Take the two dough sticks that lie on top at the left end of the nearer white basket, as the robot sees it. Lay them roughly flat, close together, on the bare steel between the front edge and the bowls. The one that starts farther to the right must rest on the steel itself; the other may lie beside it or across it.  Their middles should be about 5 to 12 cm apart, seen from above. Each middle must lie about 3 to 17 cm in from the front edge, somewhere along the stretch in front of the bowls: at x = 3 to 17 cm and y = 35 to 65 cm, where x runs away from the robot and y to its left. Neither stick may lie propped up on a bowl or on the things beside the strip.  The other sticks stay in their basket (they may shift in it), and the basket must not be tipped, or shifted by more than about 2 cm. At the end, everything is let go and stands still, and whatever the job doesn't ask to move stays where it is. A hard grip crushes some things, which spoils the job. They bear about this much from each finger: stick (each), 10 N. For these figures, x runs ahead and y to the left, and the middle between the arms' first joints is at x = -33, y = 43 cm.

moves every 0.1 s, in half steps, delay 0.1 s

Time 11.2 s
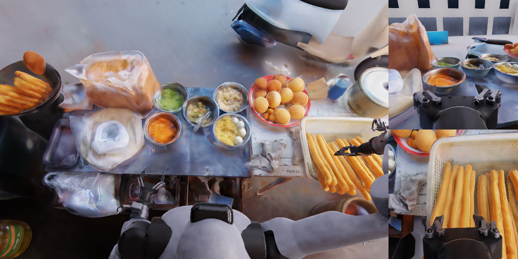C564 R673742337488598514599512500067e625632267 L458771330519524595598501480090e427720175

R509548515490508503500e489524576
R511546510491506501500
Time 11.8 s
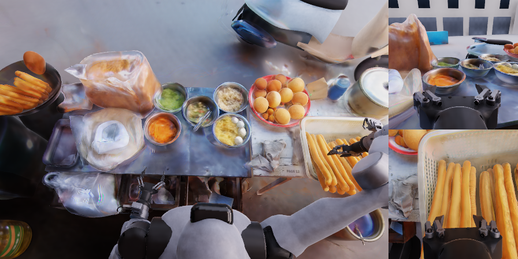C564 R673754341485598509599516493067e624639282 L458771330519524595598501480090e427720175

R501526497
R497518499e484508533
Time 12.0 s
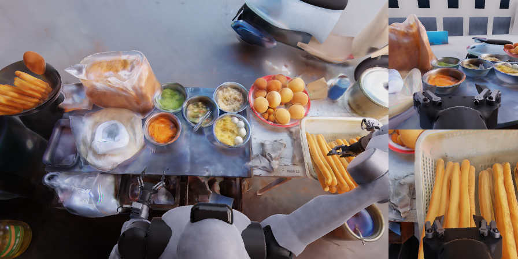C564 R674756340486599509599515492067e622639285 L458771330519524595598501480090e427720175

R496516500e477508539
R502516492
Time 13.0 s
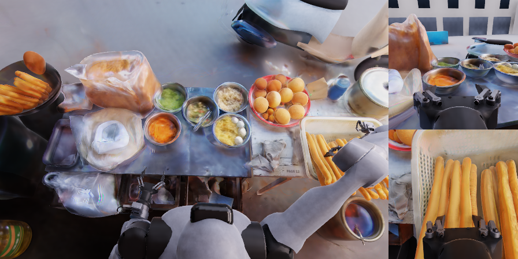C564 R673762341486599508599515493061e617642295 L458771330519524595598501480090e427720175

hold
hold
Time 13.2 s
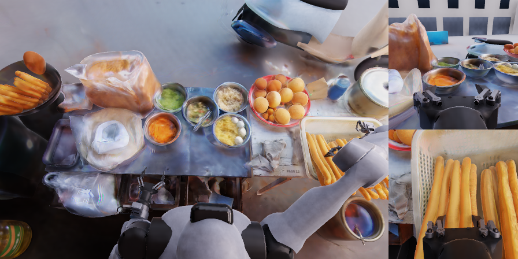C564 R673762341486599508599515493059e617642295 L458771330519524595598501480090e427720175

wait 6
R499490503500500500495
R500480507500500500507
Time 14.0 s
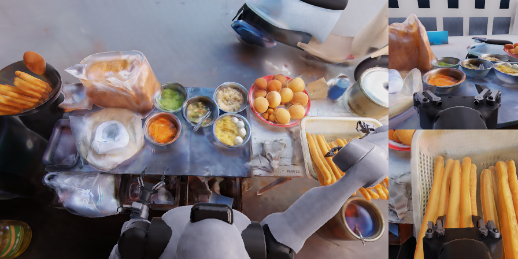C564 R673761341486599508599515493059e617642295 L458771330519524595598501480090e427720175

R503462512
R502448515e475490513
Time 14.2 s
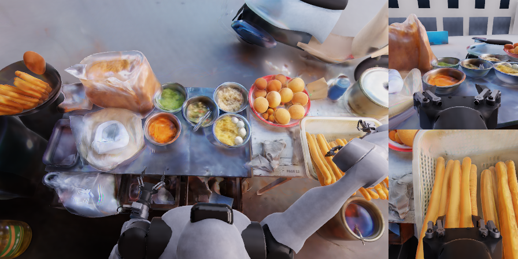C564 R673759341485599508599515492059e617642295 L458771330519524595598501480090e427720175

R504424514510500497500e472466491
R506408510519500496500
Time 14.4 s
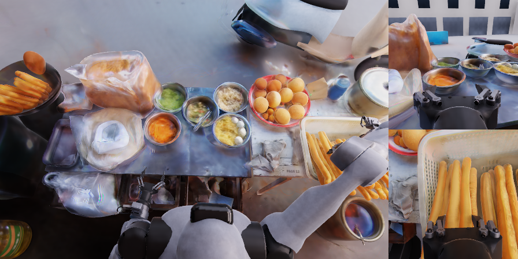C564 R673753343486599509599515493059e615639294 L458771330519524595598501480090e427720175

R498406504527498498500
R489412502532496499500
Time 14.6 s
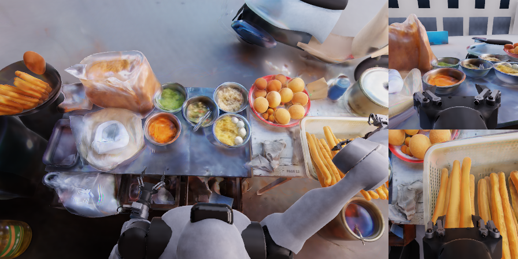C564 R674743344487598517599514495059e612634290 L458771330519524595598501480090e427720175

R481418500531490500500
R477422497531486500500
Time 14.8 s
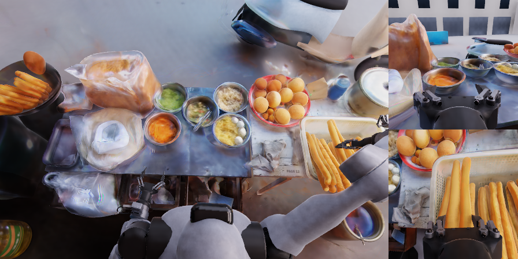C564 R673734344487595527599514499059e611628282 L458771330519524595598501480090e427720175

R474424499531484500500e502464406
R473424498529484501500e506472401
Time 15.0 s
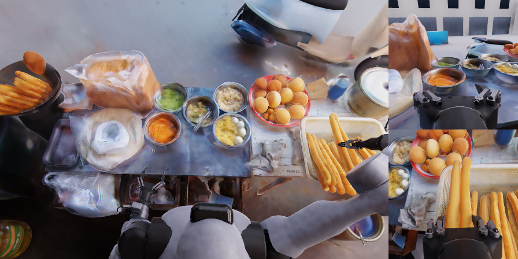C564 R670726344485592537599514506059e610624274 L458771330519524595598501480090e427720175

R481454504517490501500
R492486502505498501500
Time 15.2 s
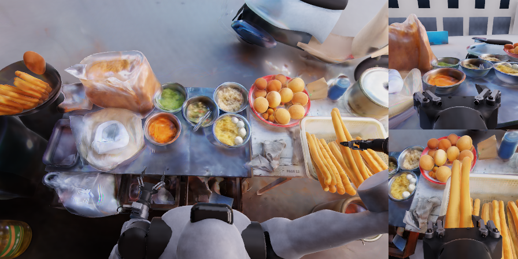C564 R668720344483588544598513512059e611621265 L458771330519524595598501480090e427720175

R496502500
hold
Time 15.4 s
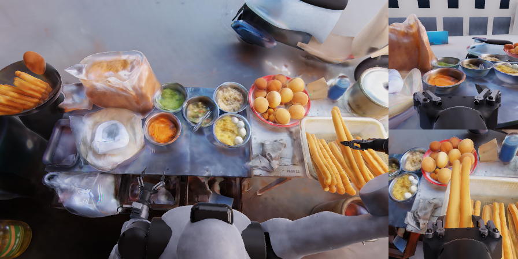C564 R668719344482588545598513513059e611621264 L458771330519524595598501480090e427720175

hold
hold
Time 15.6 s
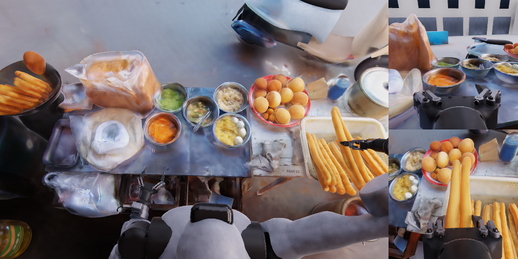C564 R668719344482588545598513513059e611621264 L458771330519524595598501480090e427720175

hold
R494502506500498500500e498500501
R476510519499492498500e496500509
R448524538497484495500e491500520
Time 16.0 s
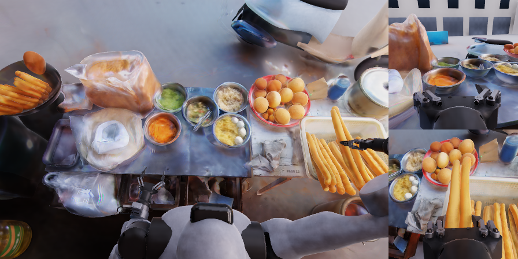C564 R667719345482588545598513514059e611621264 L458771330519524595598501480090e427720175

R419538555494476494500e485500530
R392550564491468493500e484502540
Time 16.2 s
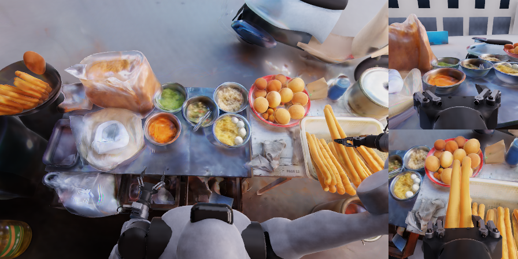C564 R661722349481589543597511520059e610621266 L458771330519524595598501480090e427720175

R367562570491462493500e481504546
R340570572493456492500e478506553
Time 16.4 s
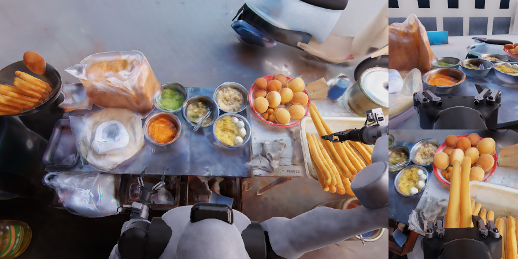C564 R650727356479590538595509531059e608621270 L458771330519524595598501480090e427720175

R316580563491450493500e475508557
R293588551492446495500e474512562
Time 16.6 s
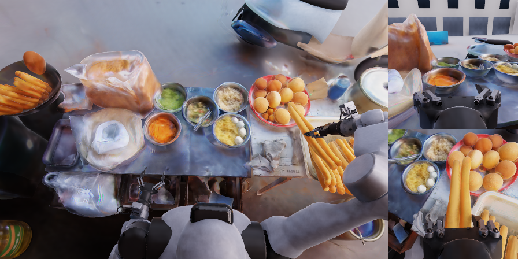C564 R634734364477592532588506546059e606622276 L458771330519524595598501480090e427720175

R278592537495442496500e472516563
R263592513495440499500e471520564
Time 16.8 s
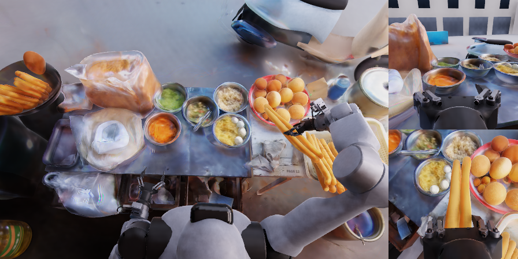C564 R613743369474593525578505563059e603623282 L458771330519524595598501480090e427720175

R255586492497440502500e471524564
R256580469498440504500e471526561
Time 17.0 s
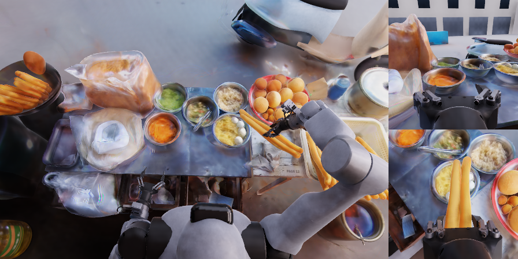C564 R589752371470593519563505578059e600625288 L458771330519524595598501480090e427720175

R260570445500440507500e472530559
R271558429500444512500e473530556
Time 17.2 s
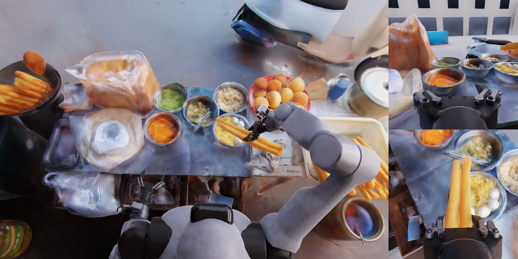C564 R564760368465593512545505589059e597628294 L458771330519524595598501480090e427720175

R289544416501448513500e474530550
R314532411501454513500e477530544
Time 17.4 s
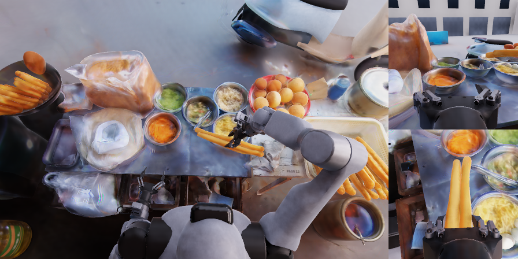C564 R542765361460592505526506596059e594631300 L458771330519524595598501480090e427720175

R343520412501462513500e480526537
R374510421500468512500e483522531
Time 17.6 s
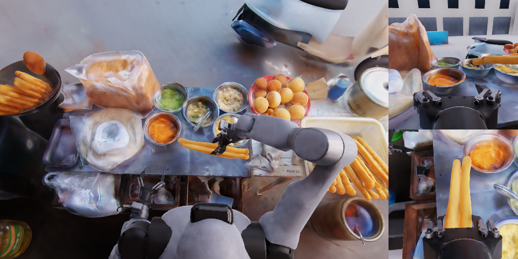C564 R524768352455590500511506599059e592633304 L458771330519524595598501480090e427720175

R409504438499476510500e488518523
R447502462500486507500e494512513
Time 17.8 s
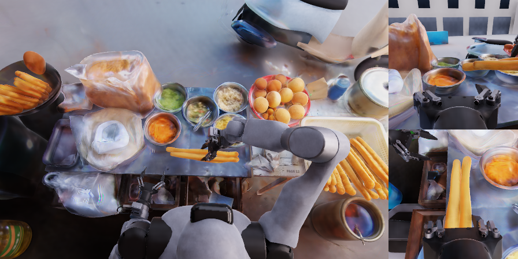C564 R512769345452588495500506600059e591635307 L458771330519524595598501480090e427720175

R479502485e499504505
R495502496
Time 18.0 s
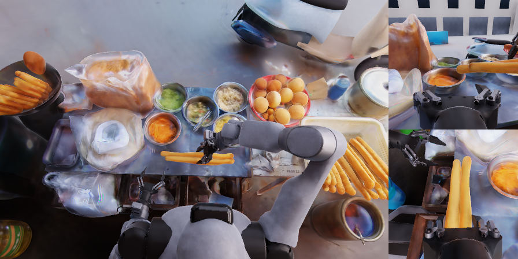C564 R508769342451587493497506600059e590636308 L458771330519524595598501480090e427720175

hold
hold
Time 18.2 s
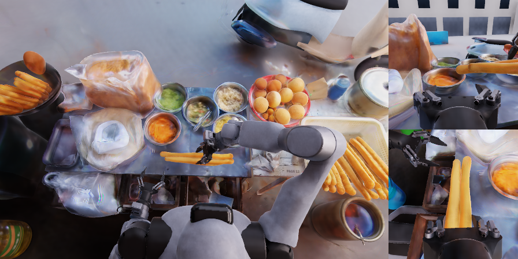C564 R507769342451587493496506600059e590637308 L458771330519524595598501480090e427720175

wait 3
R500522500
R500542500
R503556498
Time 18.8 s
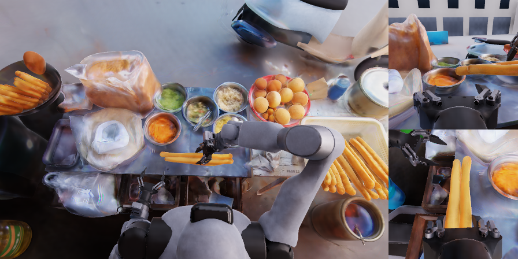C564 R507771342450586493496505600059e589638310 L458771330519524595598501480090e427720175

R504556500e519550533
R504556500498502497500e526556531
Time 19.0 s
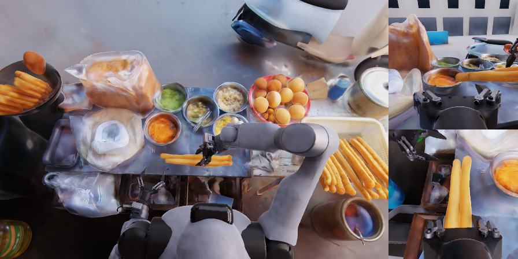C564 R507777342451587493496505600059e590642313 L458771330519524595598501480090e427720175

R497552499
R497552499
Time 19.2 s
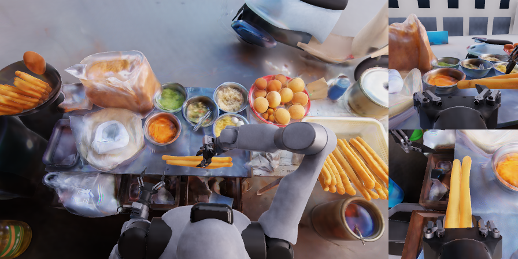C564 R508783342451587493496506600059e592647316 L458771330519524595598501480090e427720175

R500554500
R504558500e513554525
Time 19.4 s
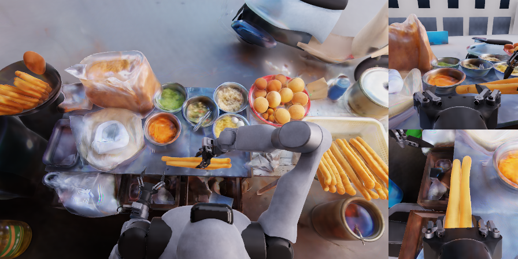C564 R507788342451587493496506600059e591652319 L458771330519524595598501480090e427720175

R504556500e519558524
R500550500
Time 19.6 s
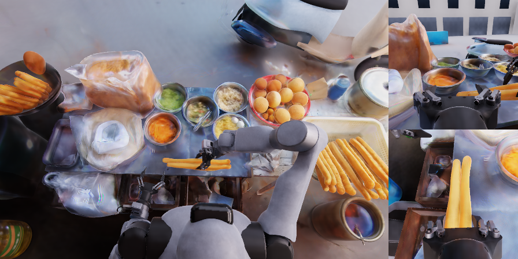C564 R508794342452587493496506600059e592657321 L458771330519524595598501480090e427720175

R498542501
R501534502
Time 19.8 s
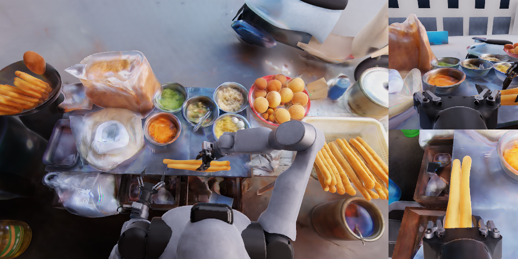C564 R507799342451587493496506600059e592661323 L458771330519524595598501480090e427720175

R504530500e514536508
R504526500e520536507
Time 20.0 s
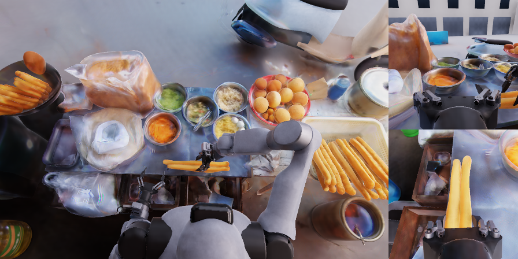C564 R507802342451587493496506600059e592664324 L458771330519524595598501480090e427720175

R500518500
R498514501
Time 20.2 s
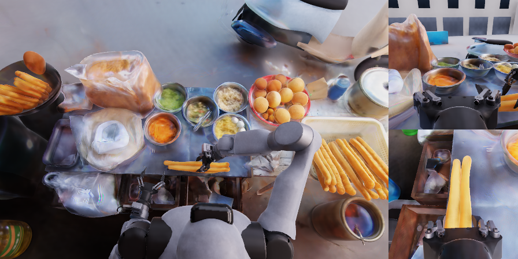C564 R508804341452587492496507600059e594667325 L458771330519524595598501480090e427720175

R499510503
R500510500e513520502
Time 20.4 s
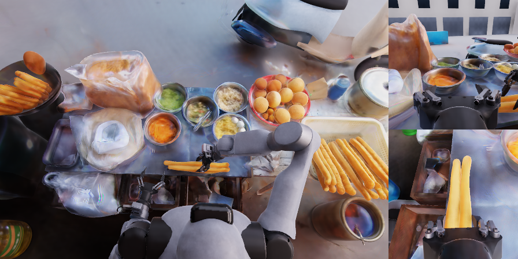C564 R507806342451587493497507600059e594669325 L458771330519524595598501480090e427720175

R501512502e517524501
R501514502
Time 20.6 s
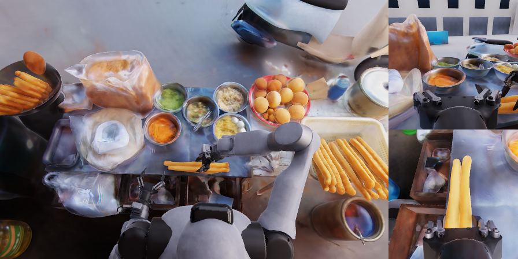C564 R507807342452587493496506600059e595670325 L458771330519524595598501480090e427720175

R501508502
hold
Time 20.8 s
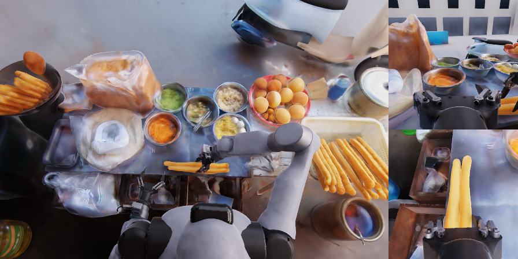C564 R507808342451587492496507600059e596672326 L458771330519524595598501480090e427720175

hold
hold
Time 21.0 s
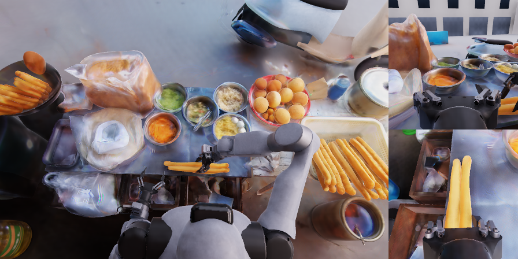C564 R507808342451587493496507600059e596672326 L458771330519524595598501480090e427720175

hold
R500500500500500500514
R500500500500500500506
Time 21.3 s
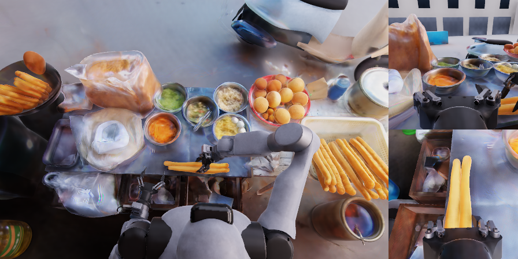C564 R507808342451587493496507600060e596672326 L458771330519524595598501480090e427720175

hold
hold
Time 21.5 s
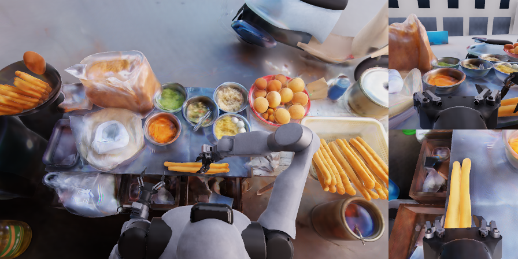C564 R507808342451587493496507600067e596672326 L458771330519524595598501480090e427720175

hold
hold
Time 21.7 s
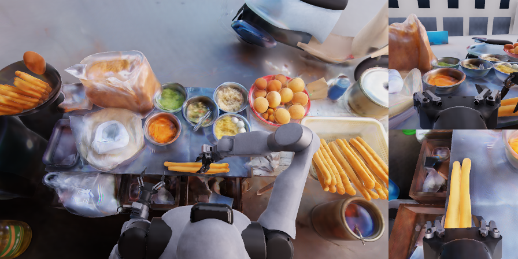C564 R507808342451587493496507600065e596672326 L458771330519524595598501480090e427720175

hold
R500476500
R500450500
R497424499
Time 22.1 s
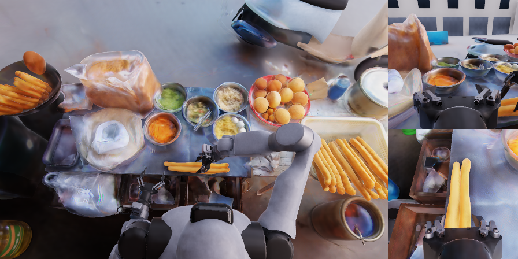C564 R508805342452587493497506600065e597670325 L458771330519524595598501480090e427720175

R498414497
R499402498
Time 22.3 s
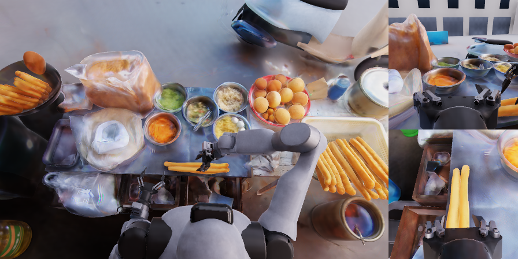C564 R508797342452587493497506600065e598664322 L458771330519524595598501480090e427720175

R499394498
R497390499
